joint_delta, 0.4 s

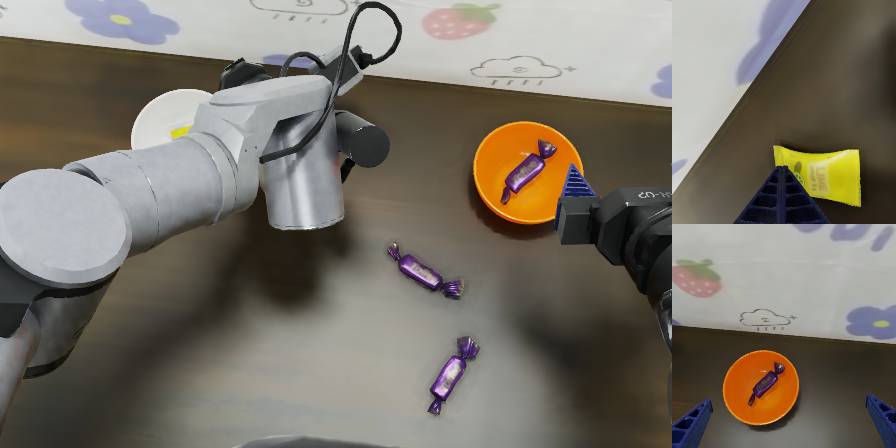R joints -12 -7 -6 -138 -14 88 -92, 442 -214 230, 80 13 -59, 15 -99 -1, 103. L joints -77 18 -96 -43 47 55 64, 564 154 22, 55 26 -79, -56 -59 -58, 2. Camera 133 4 880, 33 4 -94, 12 -99 0

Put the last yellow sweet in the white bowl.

L503496499509501497503499
